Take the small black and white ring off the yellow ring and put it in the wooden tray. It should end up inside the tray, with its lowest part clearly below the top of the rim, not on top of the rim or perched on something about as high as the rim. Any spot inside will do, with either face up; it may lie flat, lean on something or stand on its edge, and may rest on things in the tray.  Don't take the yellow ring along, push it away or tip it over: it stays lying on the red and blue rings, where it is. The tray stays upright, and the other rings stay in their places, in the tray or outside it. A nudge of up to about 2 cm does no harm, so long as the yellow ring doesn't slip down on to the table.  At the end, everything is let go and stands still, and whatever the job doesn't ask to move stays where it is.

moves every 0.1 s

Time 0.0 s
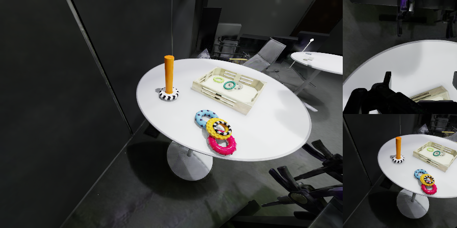C545 R639516319501598482412492453088e654408219

R490503499500500500487
R480505497501501500487
R460511495502501500489
R443515493503503500500
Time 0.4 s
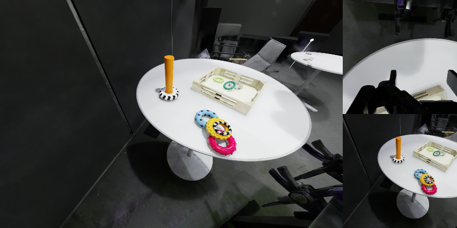C545 R633517319501599483412493453074e654407220

R427520491504504500500
R419523490504504500500
R416525489504504501500
R416527489503504501500
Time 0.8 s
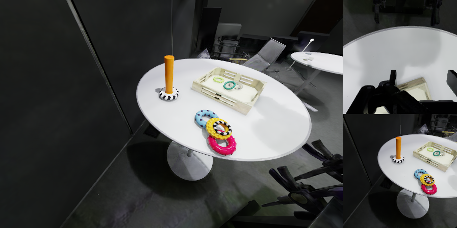C545 R610523316501599488411495454074e650407223

R417529490503505501500
R418530491503505501500
R418532492503505500500
R417533493503505500500
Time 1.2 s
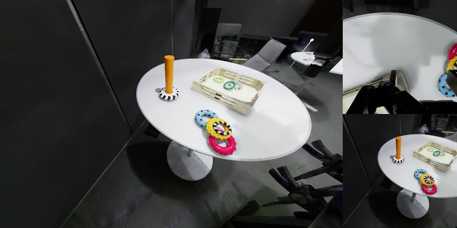C545 R586532312501600493410498456074e643408230

R417535495503505501500
R418538496502505501500
R426541497502505500500
R432543499502505500500
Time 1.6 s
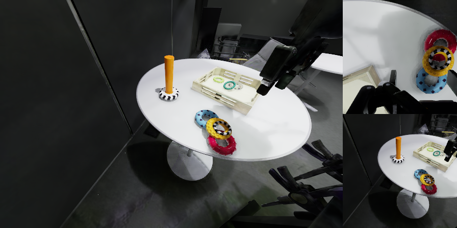C545 R563542308499600496409498459074e632411240

R444543502503504499500
R452543503503503499500
R465540504503503499500
R473537505502503499500
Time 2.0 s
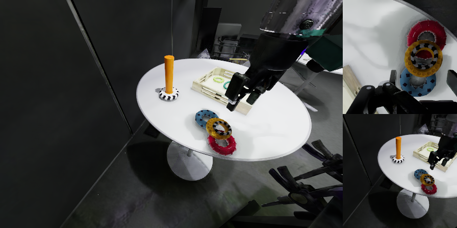C545 R550555307499600498408499461074e622416249

R483530505
R489524506
R494514506
R496507506
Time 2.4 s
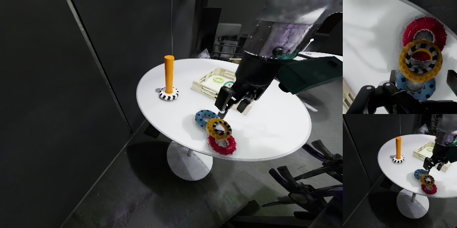C545 R547561307499600498407499462074e618420253

R497502505
R498500505
R498499505
R499500504
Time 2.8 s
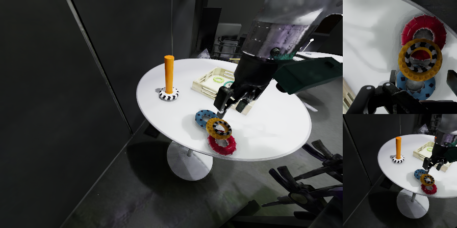C545 R547562308499600499407499462074e618420254

R499500503
R500501502
hold
hold
